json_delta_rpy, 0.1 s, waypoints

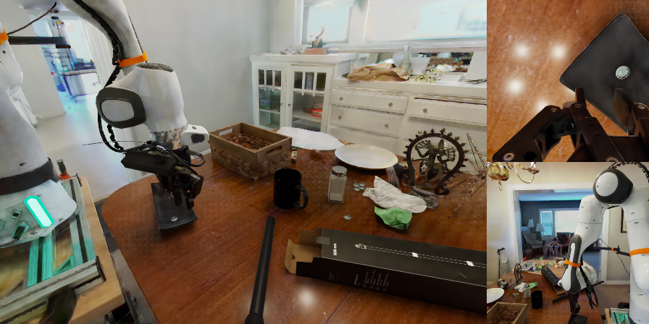R 297 -162 72, -1 -3 -100, -47 88 -2, 35. Camera 134 -689 454, 51 73 -46, 80 -59 -6

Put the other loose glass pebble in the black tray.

{"arm": {"position": {"x": 52.0, "y": -31.6, "z": 37.8}, "rotation": {"roll": 1.7, "pitch": -0.5, "yaw": -2.9}, "grip": 0.39}}
